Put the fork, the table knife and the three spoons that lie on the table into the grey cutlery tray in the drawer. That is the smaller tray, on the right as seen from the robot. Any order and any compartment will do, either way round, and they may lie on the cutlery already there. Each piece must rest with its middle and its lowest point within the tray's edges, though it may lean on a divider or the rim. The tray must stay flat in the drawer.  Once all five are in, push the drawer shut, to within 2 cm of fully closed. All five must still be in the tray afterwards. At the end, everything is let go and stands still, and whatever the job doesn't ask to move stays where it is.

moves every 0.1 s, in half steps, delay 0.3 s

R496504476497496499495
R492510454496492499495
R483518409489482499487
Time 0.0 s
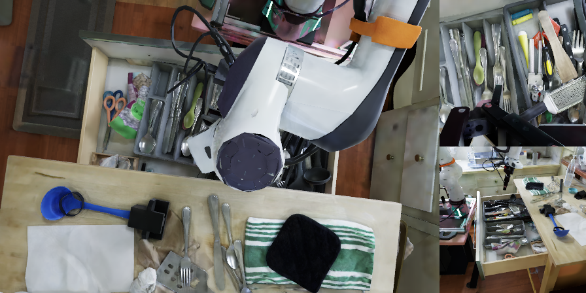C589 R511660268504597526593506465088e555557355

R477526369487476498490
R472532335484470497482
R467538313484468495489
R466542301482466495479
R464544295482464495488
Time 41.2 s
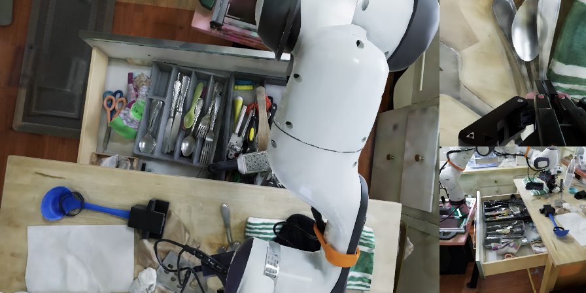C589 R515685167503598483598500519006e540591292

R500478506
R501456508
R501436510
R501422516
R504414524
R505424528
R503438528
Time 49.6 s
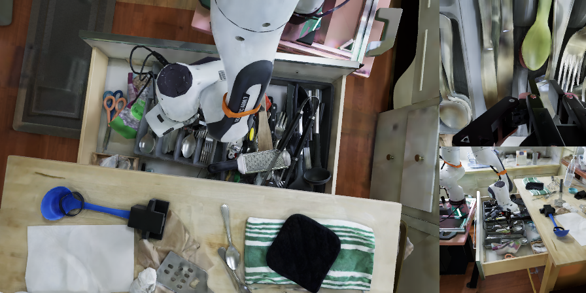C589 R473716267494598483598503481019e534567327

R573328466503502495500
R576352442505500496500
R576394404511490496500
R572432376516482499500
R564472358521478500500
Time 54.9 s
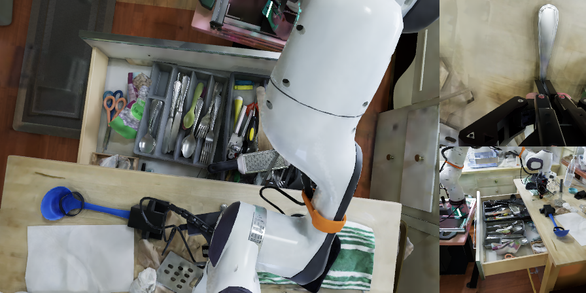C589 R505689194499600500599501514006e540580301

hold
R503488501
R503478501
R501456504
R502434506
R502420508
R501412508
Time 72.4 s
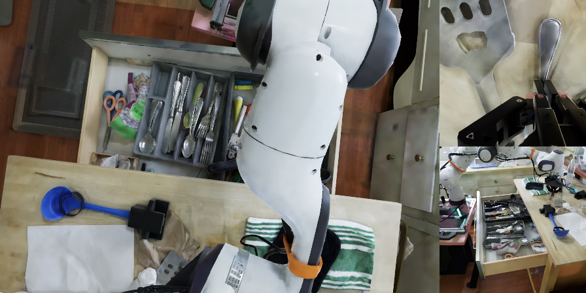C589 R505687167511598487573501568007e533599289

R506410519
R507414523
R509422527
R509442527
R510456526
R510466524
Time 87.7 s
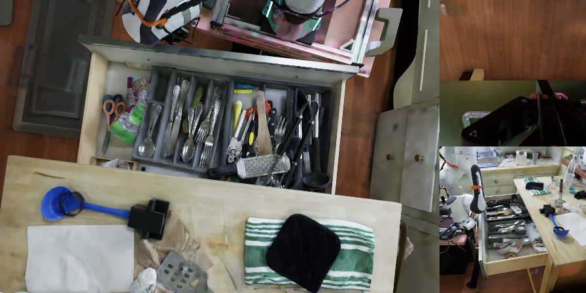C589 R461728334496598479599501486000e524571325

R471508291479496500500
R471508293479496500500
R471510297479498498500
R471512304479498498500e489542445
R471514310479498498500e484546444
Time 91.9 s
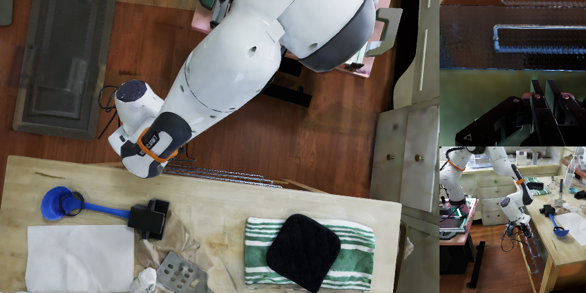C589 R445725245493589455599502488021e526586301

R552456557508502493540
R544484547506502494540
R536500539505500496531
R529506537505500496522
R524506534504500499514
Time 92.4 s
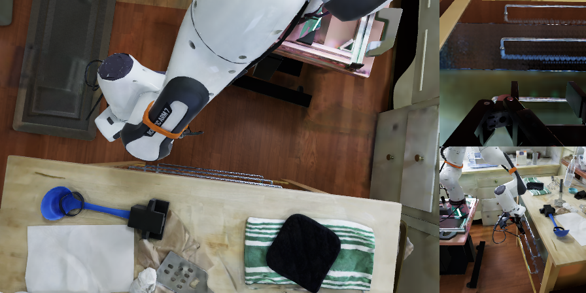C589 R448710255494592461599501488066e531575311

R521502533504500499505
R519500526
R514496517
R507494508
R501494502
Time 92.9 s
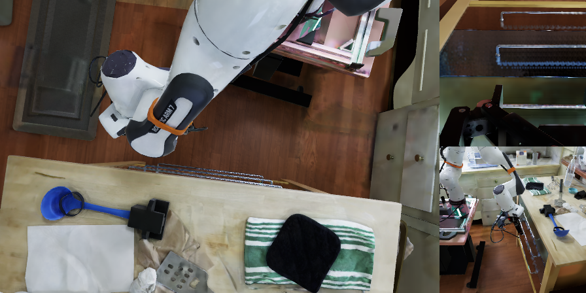C589 R450712258495593463599500488088e532574312

R496498501
R494500500
R494502500
R496504499
R496504499
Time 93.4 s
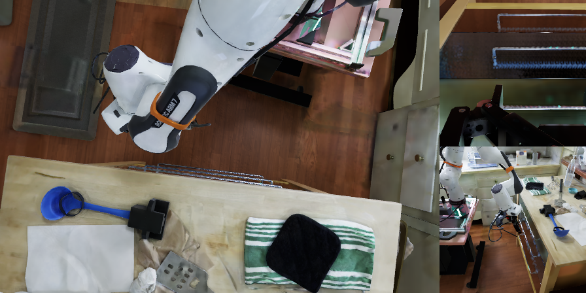C589 R452711259496593463599499488088e533573314

R497504499
R497504499
R497504499
R497504499
R497504499
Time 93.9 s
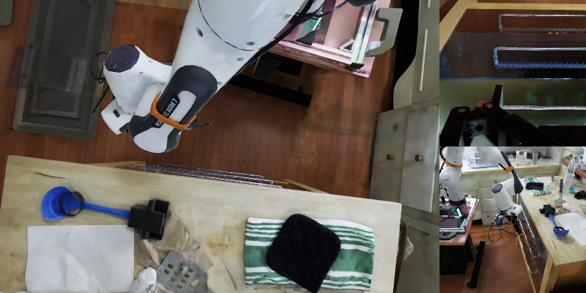C589 R451711260495593463599500488088e533573314

R497504499
R497504499
R497504499
R497504499
R497504499
R497502497
R497500497
R497500497
R497500497
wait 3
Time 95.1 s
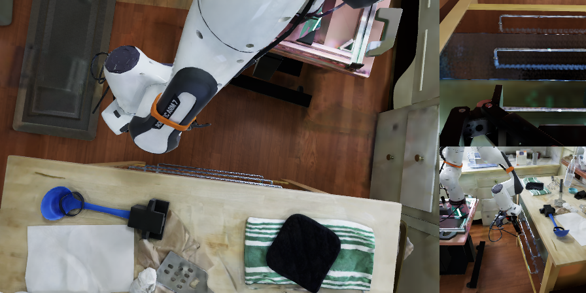C589 R451711260495593463599500488088e533573314

hold
hold
hold
hold
hold
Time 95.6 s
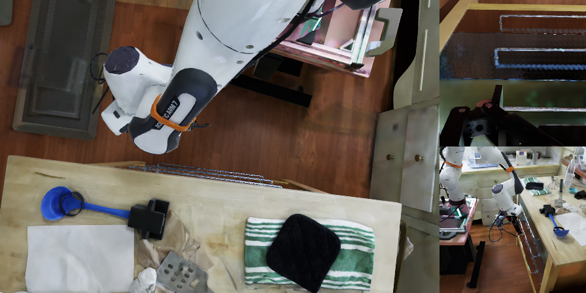C589 R451711259495593463599500488088e533573313

hold
hold
hold
hold
hold
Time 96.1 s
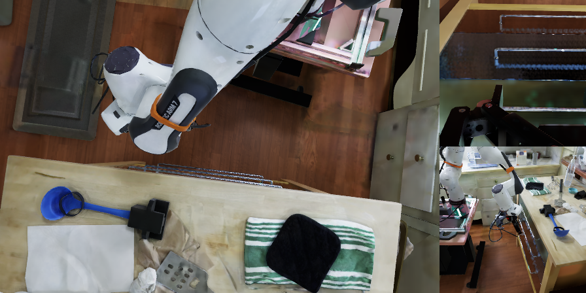C589 R451711259495593463599500488088e533573313

done
